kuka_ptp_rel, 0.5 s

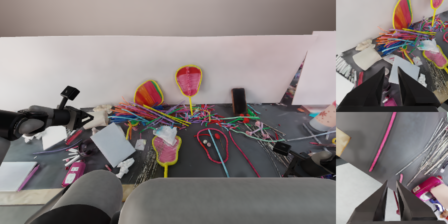R joints -65 96 -102 -112 40 26 -19, 235 -401 72, 9 6 -99, 65 -76 1, 21. L joints 45 65 74 -133 56 56 -43, 420 394 204, 65 -31 -69, -42 -91 1, 30. Torso joints 590. Base. Camera 66 61 592, 70 0 -71, 0 -100 0

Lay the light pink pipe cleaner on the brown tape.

R: PTP_REL {A1 3.25, A2 -1.11, A3 2.46, A4 6.63, A5 5.44, A6 -2.18, A7 0.18}
R: GRIP(21.8)
L: GRIP(29.9)
